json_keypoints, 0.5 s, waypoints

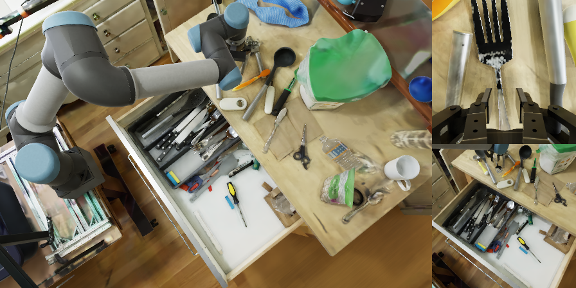R 750 61 256, 3 5 -100, -78 62 1, 26. Camera 386 -410 1410, 11 18 -98, 85 -53 0
{"arm": {"points": [746.9, 55.2, 376.2, 768.4, 46.4, 256.2, 732.1, 75.2, 256.5]}}

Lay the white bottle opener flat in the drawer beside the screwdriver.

{"arm": {"points": [708.9, 0.3, 410.2, 724.3, -26.1, 290.3, 702.7, 30.5, 290.4]}}
